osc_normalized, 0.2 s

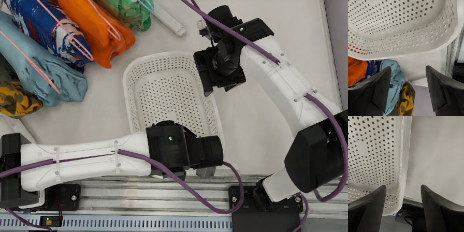R 276 -162 142, 14 13 -98, 29 -95 -9, 56. L 115 -5 165, 28 3 -96, -94 24 -26, 55. Camera -28 -48 869, 30 -1 -95, 1 -100 1

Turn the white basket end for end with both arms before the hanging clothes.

[-0.102, -0.023, 0.001, 0.001, 0.002, -0.006, -0.23, 0.109, 0.073, -0.007, 0.027, 0.006, -0.221, -0.23]
